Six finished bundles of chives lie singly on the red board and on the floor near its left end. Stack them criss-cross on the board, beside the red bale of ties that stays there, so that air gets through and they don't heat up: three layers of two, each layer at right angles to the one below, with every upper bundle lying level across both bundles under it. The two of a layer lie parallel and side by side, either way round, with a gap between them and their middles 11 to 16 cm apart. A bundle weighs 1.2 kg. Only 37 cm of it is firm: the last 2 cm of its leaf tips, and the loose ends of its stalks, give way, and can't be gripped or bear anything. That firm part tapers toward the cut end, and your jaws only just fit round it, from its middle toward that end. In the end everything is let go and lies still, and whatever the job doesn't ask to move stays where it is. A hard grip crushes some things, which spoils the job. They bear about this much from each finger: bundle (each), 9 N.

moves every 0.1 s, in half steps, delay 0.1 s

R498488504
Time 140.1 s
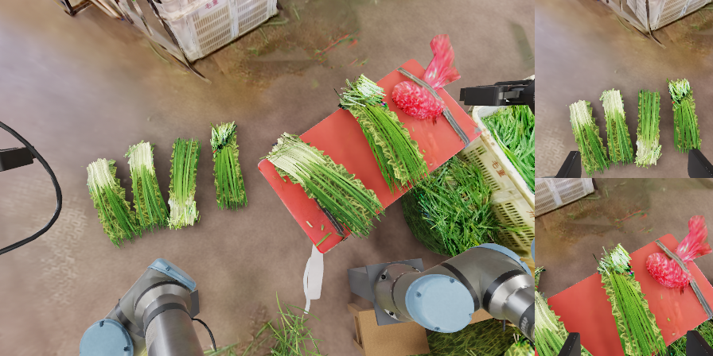C576 R592619317492586550599503511087 L383622291491587548599504511087

R497478508
R490494537
R485522560
R479562581496518500500
R481584579492536499500
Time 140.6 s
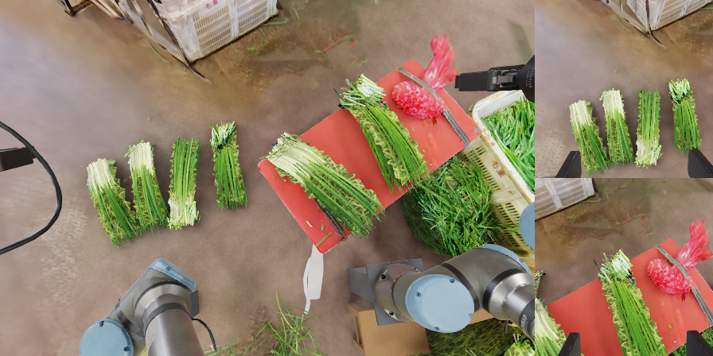C576 R590620325492586550599503510087 L383622291491587548599504511087

R484586566488560499500
R488572552488570499500
R490558537486576504500
R492552533487576506500
R493548529487576508500
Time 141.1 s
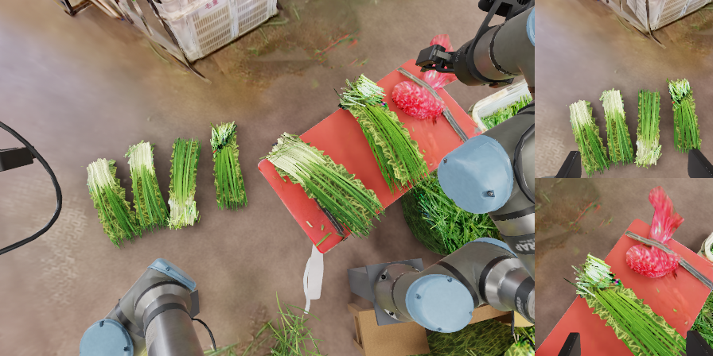C576 R587638338516591538590503456087 L383622291491587548599504511087

R491550529487576508500
R491552529487576510500
R491554529489576511500
R493558529491578511500
R491562529493576513500
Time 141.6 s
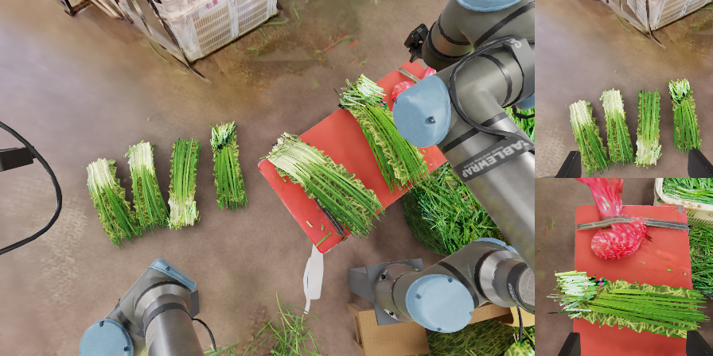C576 R586649344525595518553502415087 L383622291491587548599504511087

R491564529493576513500
R491564529496576515500
R491562527498578514500
R491560525500578516500
R491556523502576516500
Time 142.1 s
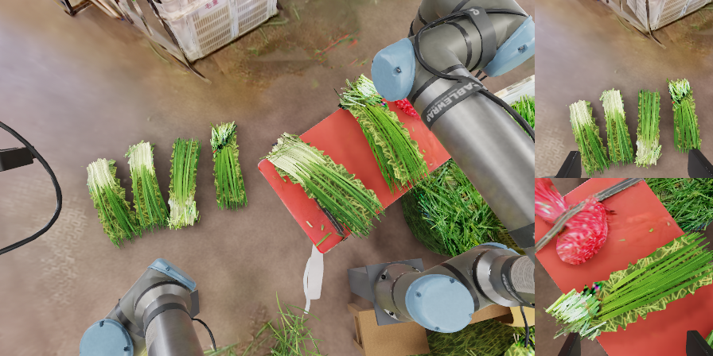C576 R583665351519598498487501401087 L383622291491587548599504511087

R493554523504576516500
R492556521506576513500
R494558521506578513500
R494564521508578513500
R495568523510576513500
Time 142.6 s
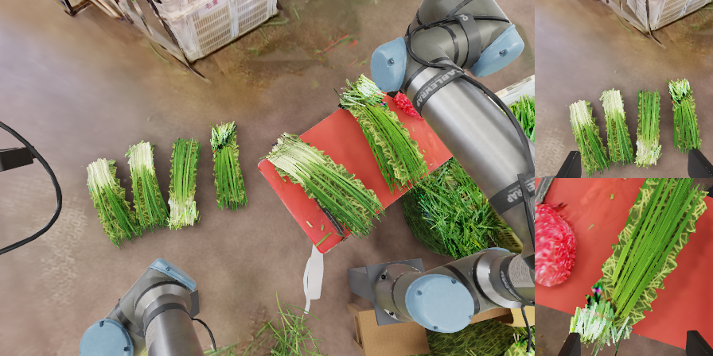C576 R582677356506600495437500422087 L383622291491587548599504511087

R493594523509566509500
R491614527507556507500
R494618521504530504500
R496604515502512502500
R498574504
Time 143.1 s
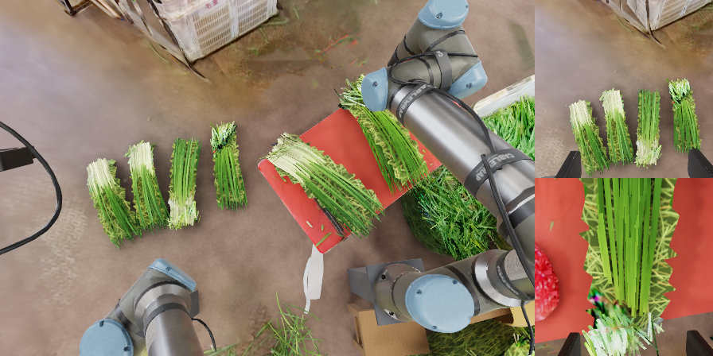C576 R580699361499600500410499456087 L383622291491587548599504511087

R498552502
R500522500
R500510500
hold
hold
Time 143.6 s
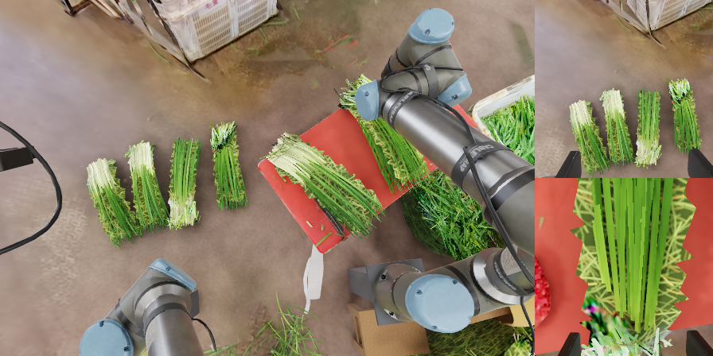C576 R580708361499600501410499456087 L383622291491587548599504511087

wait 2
R498522500502500502500
R498542498504500504500
R498564496500500502500
R498568498496500498500
R500572496494500499500
R501570492
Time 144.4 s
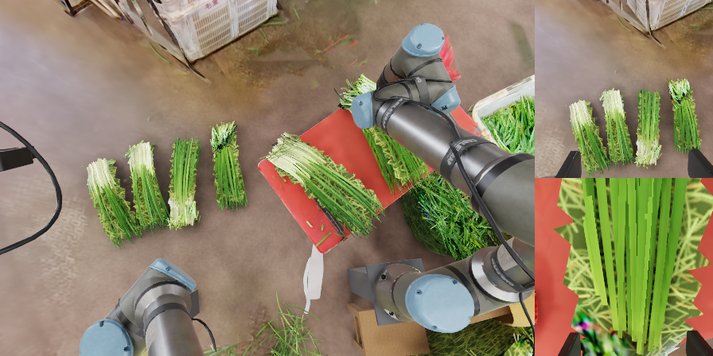C576 R580719361498600500410498456087 L383622291491587548599504511087

R506562483
R511554477
R517538470
R518528466
R516514466
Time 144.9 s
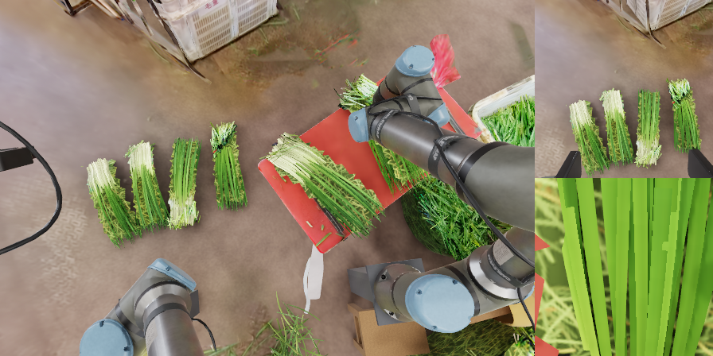C576 R582731356498600499410498456087 L383622291491587548599504511087

R515504470
R513498474
R513498476
R511496477
R511494477
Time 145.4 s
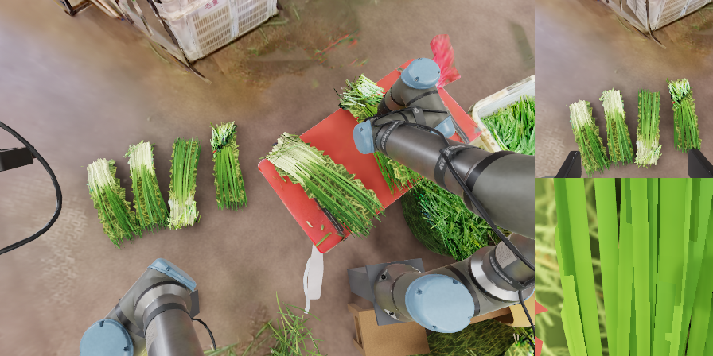C576 R585733349498600499410498456087 L383622291491587548599504511087

R512494479
R512494481
R510492483
R508492483498500504500
R504492485499500506500
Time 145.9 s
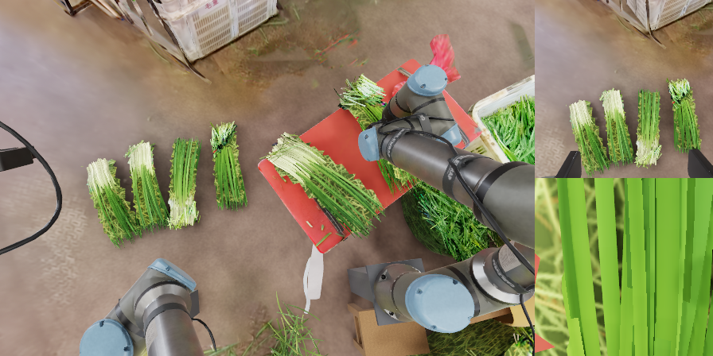C576 R588732345498600499410498456087 L383622291491587548599504511087

R505492487497500508500
R503490492492500515500
R502488496487500526500
R498484502481500541500
R498482502476500551500
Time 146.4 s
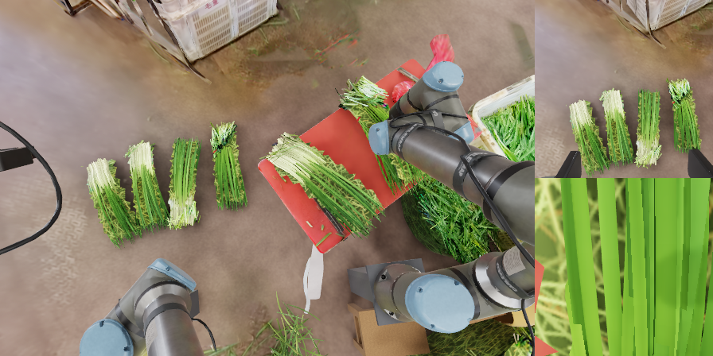C576 R588730342485599493412483456087 L383622291491587548599504511087

R498484502472500558500
R498486502472500558500
R498490502472500558500
R500490504472500558500
R500476502477500547500
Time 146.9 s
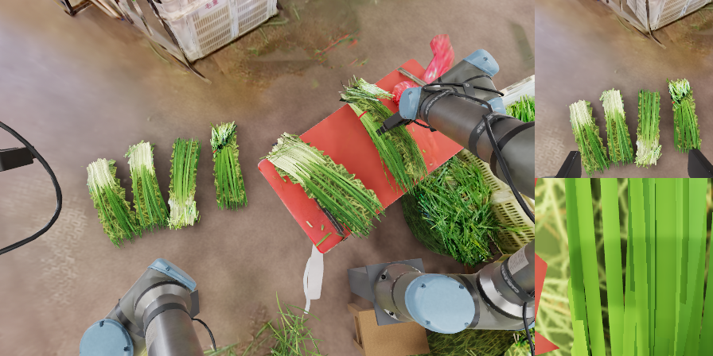C576 R588727342445579472430438465087 L383622291491587548599504511087

R502460504482500538500
R500442504487500528500
R502436504489500525500
R500454502494500515500
R500478502499500506500
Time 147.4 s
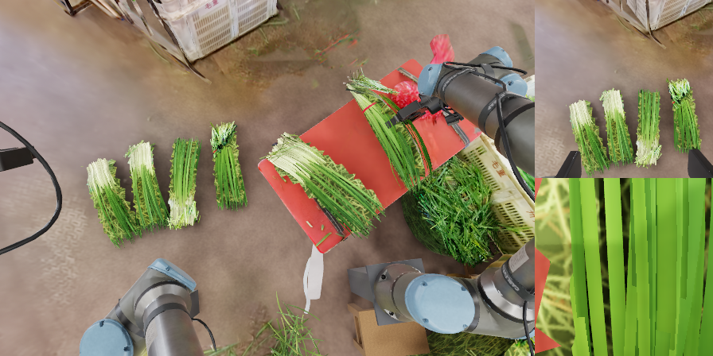C576 R588716342426556463450417474087 L383622291491587548599504511087

hold
hold
R500496502
R500496502
R500496502
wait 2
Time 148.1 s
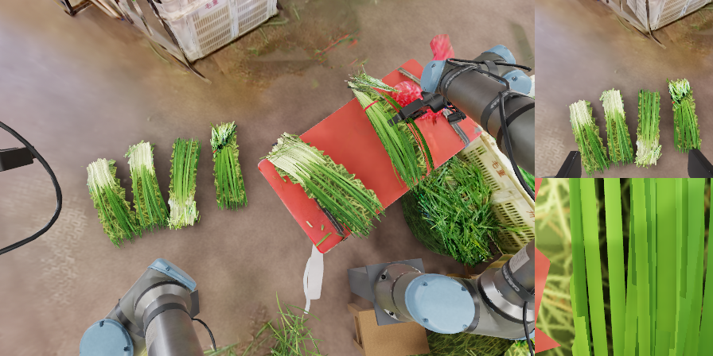C576 R589716342426556463450417474087 L383622291491587548599504511087

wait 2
R496488500
R494474499
R466462488498488500500
R443458478498476500500
R413480466500454498500
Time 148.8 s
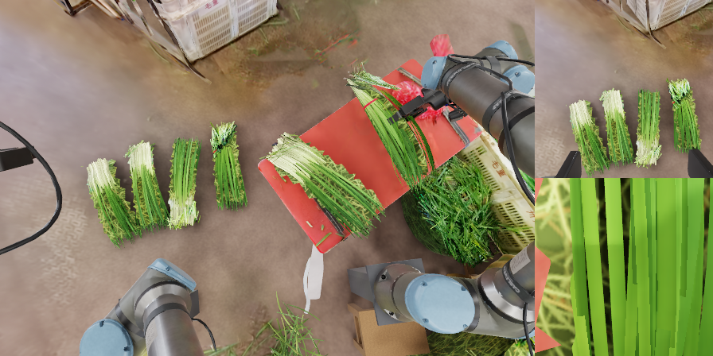C576 R585711341427556460452417473087 L383622291491587548599504511087

R403502461500440496500
R409534462500444496500
R426552470498458498500
R460556483498480500500
R479546490498490500500
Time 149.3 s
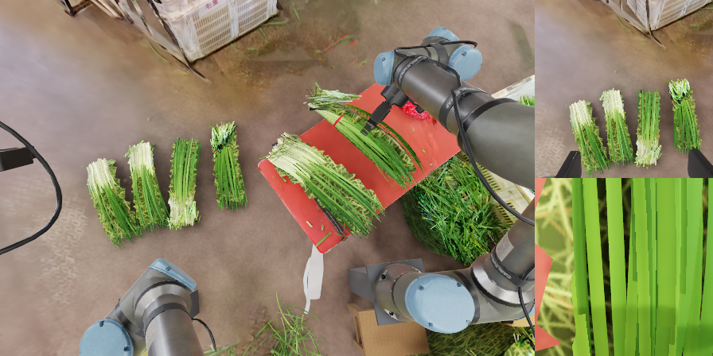C576 R565716334448556435464417457087 L383622291491587548599504511087

R498526496
R500514496
R502504498
R502504498
R502504498
R502504498
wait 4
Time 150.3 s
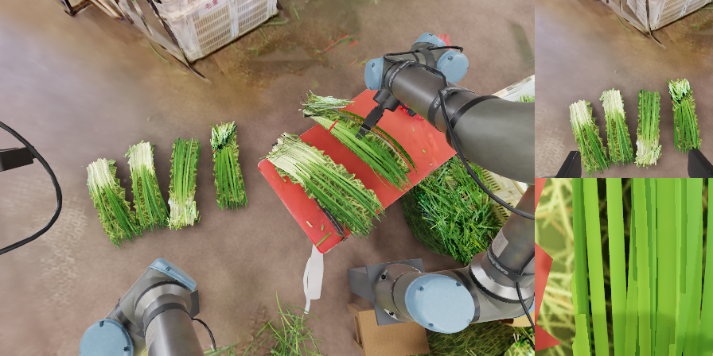C576 R565719333449556435464417457087 L383622291491587548599504511087

hold
R498516500
R498530498500496498500
R498540498502496496500
R498538500503498494500
R500528502509500491500
R500520502511500489500
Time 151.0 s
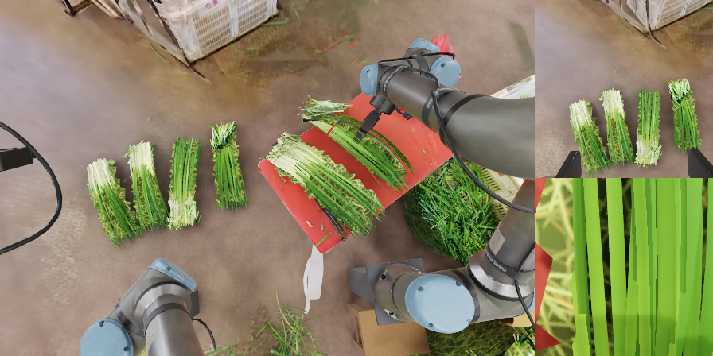C576 R565726333451559435463419455087 L383622291491587548599504511087

R498506498526500479500
R496498498539500469500
R493492495546500462500
R494494497544500463500
R491496493542500463500
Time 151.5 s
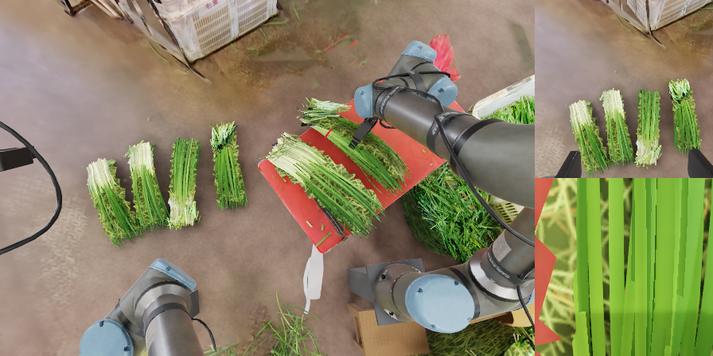C576 R564727332466581452448442438087 L383622291491587548599504511087

R491498491542500463500
R487498489540500465500
R487498491540500467500
R487498491535500472500
R489498493531500476500
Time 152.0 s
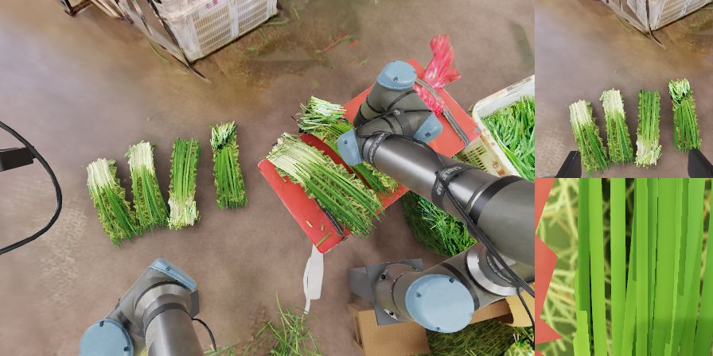C576 R562728330492598481437480425087 L383622291491587548599504511087

R488498499531502492500
R486496504535502508500
R487494508533502520500
R487492510527500525500
R487494512516500518500
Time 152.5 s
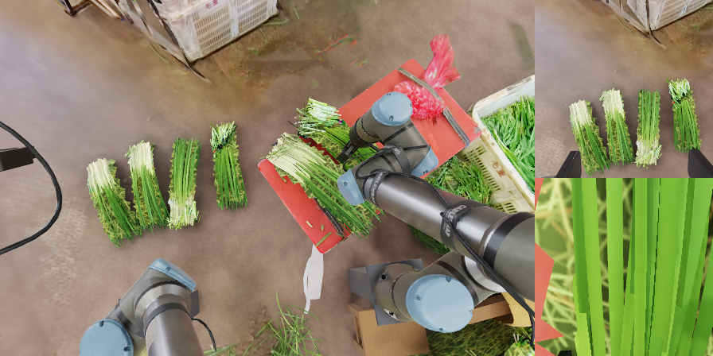C576 R560727330492599506435499424087 L383622291491587548599504511087

R487494512509500511500
R487498512498500496500
R485498512491500489500
R480496516486498484500
R476494521486500484500
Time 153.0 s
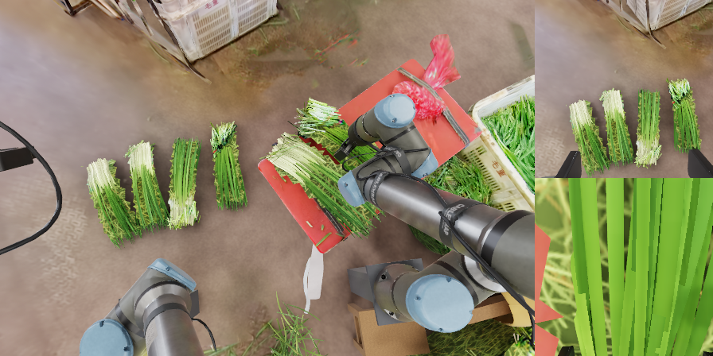C576 R556726333491599507435499424087 L383622291491587548599504511087

R482494516491500491500
R493498507
hold
hold
hold
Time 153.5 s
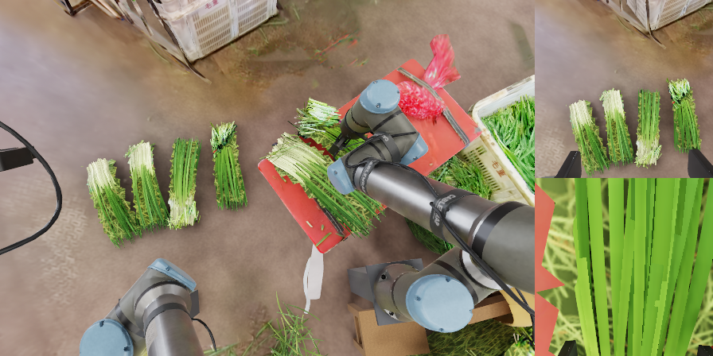C576 R554726335495600503435499424087 L383622291491587548599504511087

R484474514497500494500 L492494503
R469446528493500491500 L483486508
R460404535493500493500 L460512519
R465386532 L445544527
R488372518 L427590533
R509374505502502500500 L422610535500502500500
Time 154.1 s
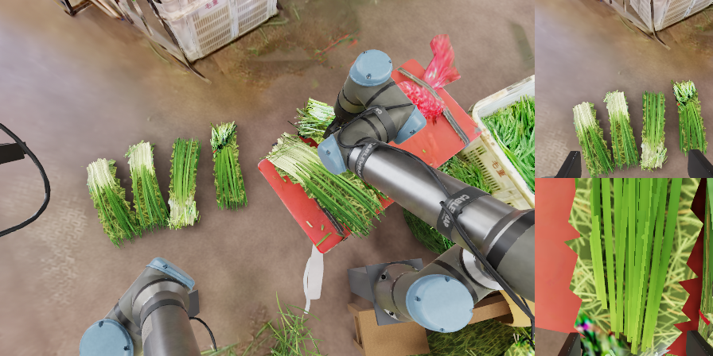C576 R548709340499600499435498424087 L375626295491587548599504511087

R547374492502512500500 L418630536498514498500
R570376492502522500500 L420632536496526498500
R595388489500534500500 L427628533492546499500
R605402488500538500500 L435622530488558501500
R621418486500540500500 L445612527486568502500
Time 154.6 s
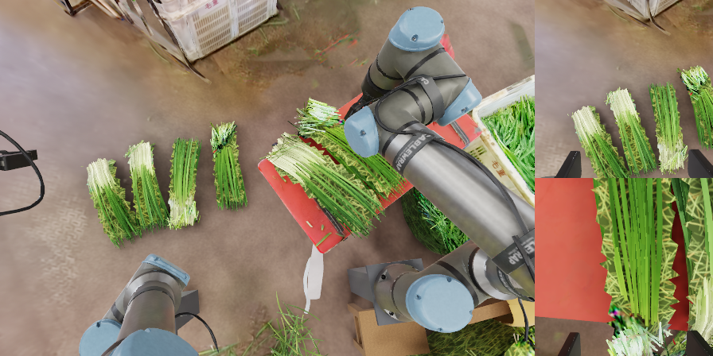C576 R564680338499600499422499437087 L356657303503589545599504485087

R627424485502538500500 L448602524488570503500
R633434483500536500500 L452596520488574503500
R633440483500536500500 L454594519489574505500
R637450482500538500500 L454596519487574508500
R637454482502540500500 L456598519489574509500
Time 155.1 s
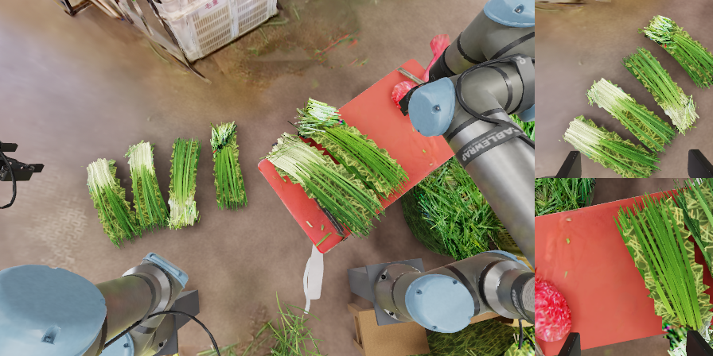C576 R591667335499600499408499460087 L346678308520593530578503438087

R639460482502536500500 L454604519491574509500
R639464482500530500500 L452608520493572511500
R621472484500518500500 L452612522493570511500
R603478486500510500500 L452614520493570513500
R567486490 L454614519495570513500
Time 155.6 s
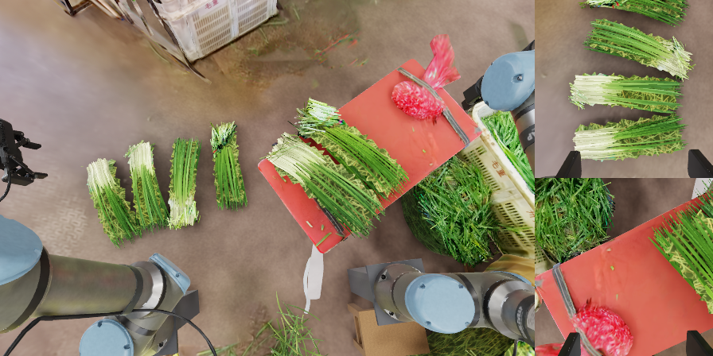C576 R622659331499600500402499482087 L335702312524597510531502405087

R548492494 L456612519497572512500
R520496498 L458608519499572512500
R508498499 L460606517500574514500
L464604516502574514500
L466602516504574514500
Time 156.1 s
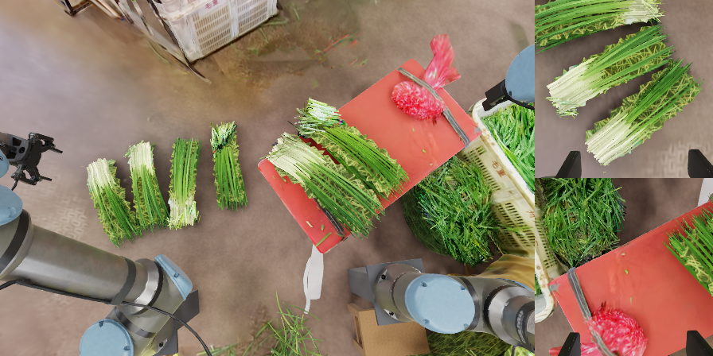C576 R630657330499600500401499483087 L325730316514599496468501405087

L466604516505574511500
L465606514507574511500
L467620514507570509500
L468628516507566509500
L467644514505552507500
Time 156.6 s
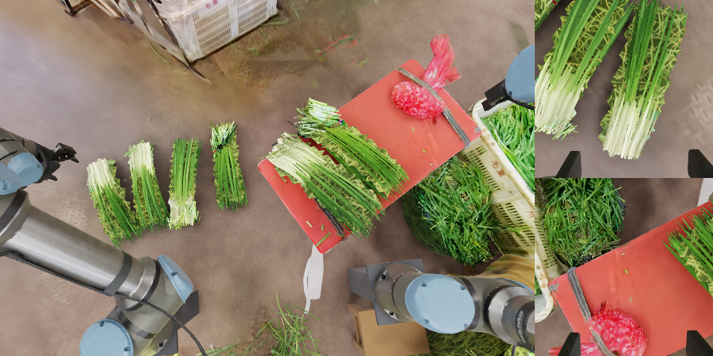C576 R630657330499600500401499483087 L317755320503600497422501438087

L465648514505540505500
L471654511502520502500
L475654511502510500500
L485636506
L490616503
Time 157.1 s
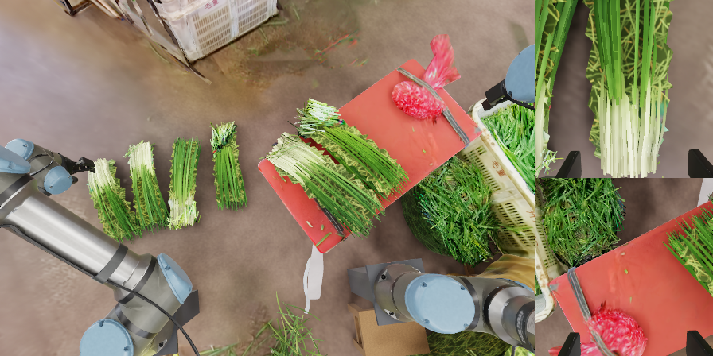C576 R630657330499600500401499483087 L311786323500600499412500453087

L496576500
L498554500
L500524500
L500512500
hold
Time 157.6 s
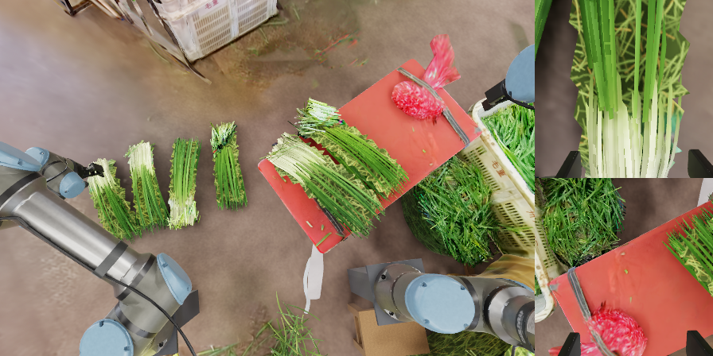C576 R630657330499600500401499483087 L310801323500600499411500453087

hold
L504524500504500502500
L508546499506500501500
L508568499502500500500
L504570498496500496500
L502572496
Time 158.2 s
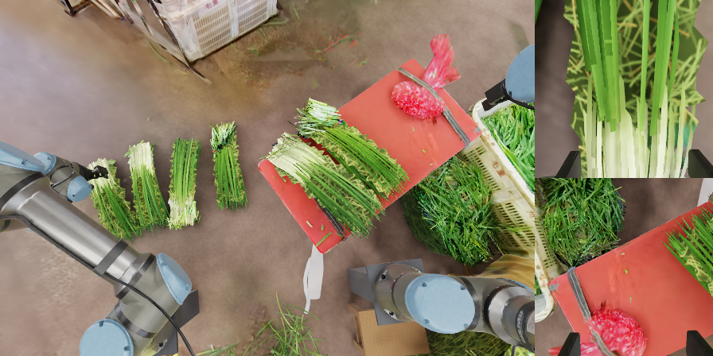C576 R630657330499600500401499483087 L311809323500600501412501453087

L507570491
L512564484
L514554478
L514538468
L518526464
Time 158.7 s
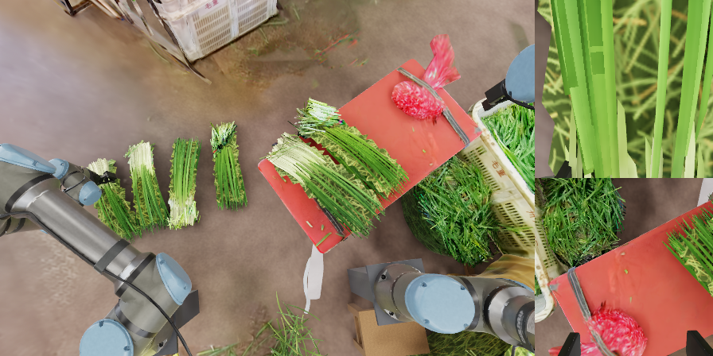C576 R630657330499600500401499483087 L313823320501600500411501453087

L518514464
L518508468
L517504470
L515500472
L511496477
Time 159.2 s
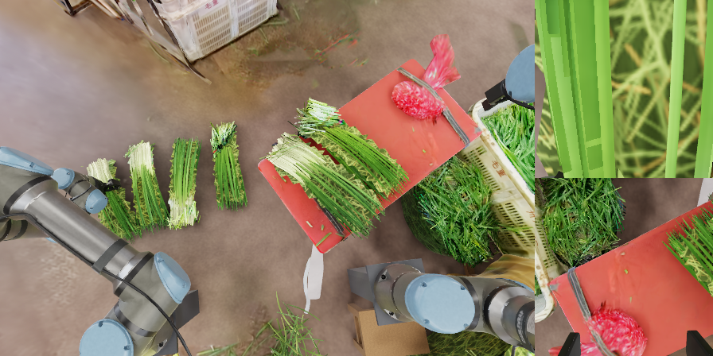C576 R630657330499600500401499483087 L317826313501600500411501453087

L509494477
L508492479
L508492479
L508490483
L508490483502500498500
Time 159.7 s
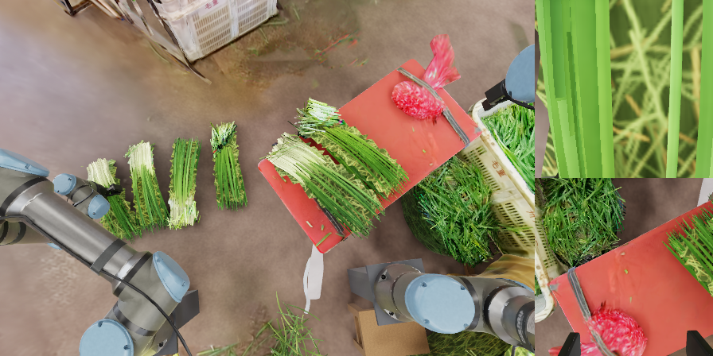C576 R630657330499600500401499483087 L319825307501600500411501453087

L507490487504500496500
L507492489505500493500
L504490496510500483500
L502486498513500474500
L500482500521500459500
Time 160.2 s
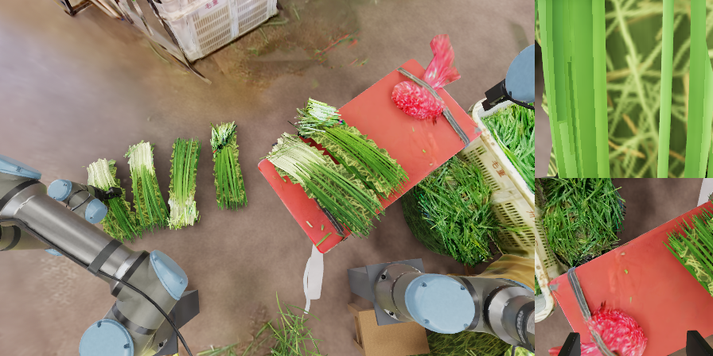C576 R630657330499600500401499483087 L321824305509600504412510454088

L500480504527500453500
L495480505530500446500
L495482505530500444500
L496488502530500444500
L498492500530500444500
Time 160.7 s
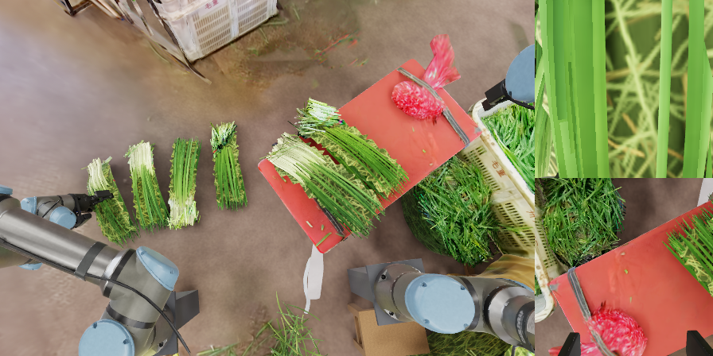C576 R630657330499600500401499483087 L321821305547585524425553460088

L498478500521500459500
L498462500515500474500
L500442500508498485500
L492430503509498489500
L494450503503500494500
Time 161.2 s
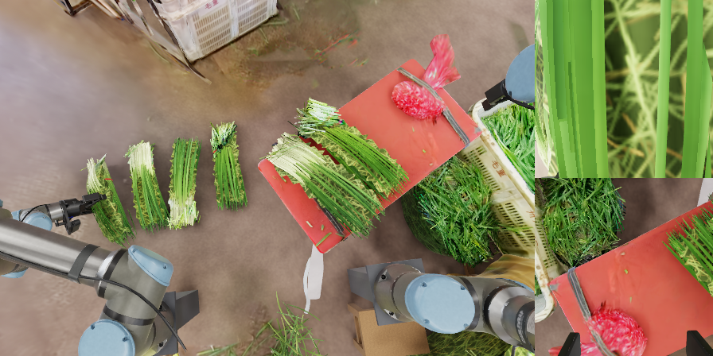C576 R630657330499600500401499483087 L321812305568565535443576470088

L498476502
L498496500
L498496502
L498496502
L498496502
L498496502
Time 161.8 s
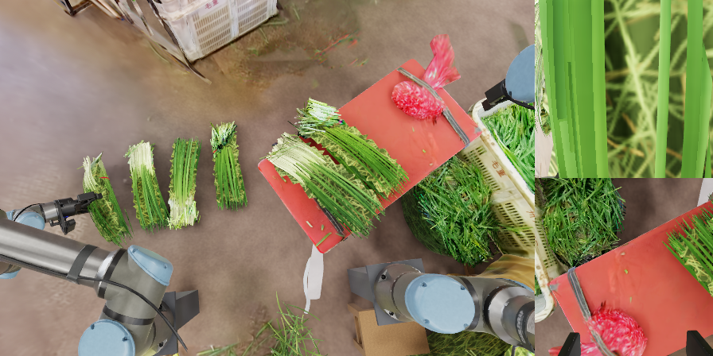C576 R630657330499600500401499483087 L321809305568564535444577470088

hold
hold
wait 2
L500486500
L502474502
L513442511
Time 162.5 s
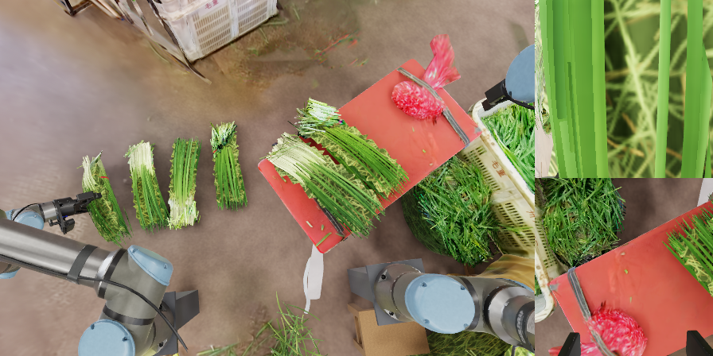C576 R630657330499600500401499483087 L321807305568564535443577470088

L524422517
L550396534
L568388545
L591384558502498500500
L597390559502494500500
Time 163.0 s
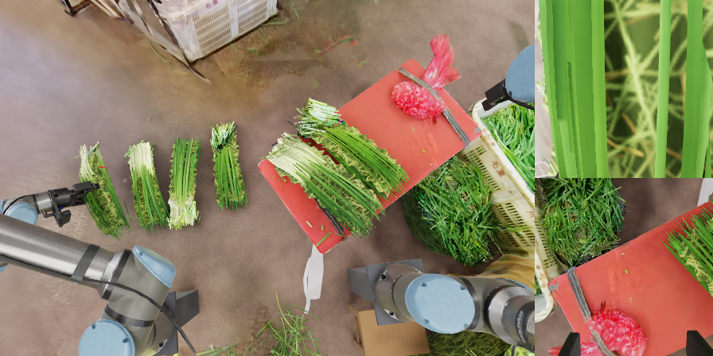C576 R630657330499600500401499483087 L333784313568564535444577470088

L610398560500488500500
L613402557500482502500
L617408557500472502500
L619410555500464502500
L621416552500456502500
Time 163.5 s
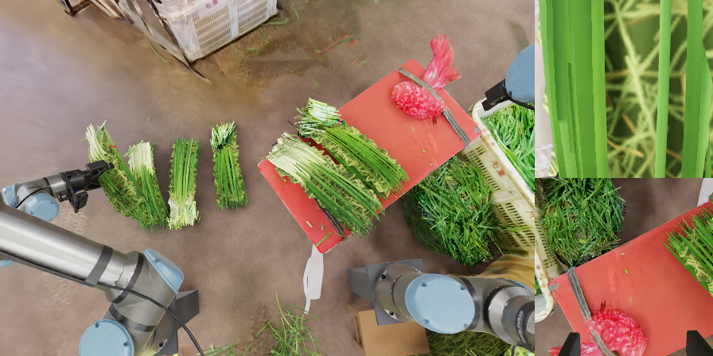C576 R630657330499600500401499483087 L359762327560564547449577461088

L622418548500452502500
L624424544500448502500
L623426540500446502500
L627428536500446502500
L629432533498446502500
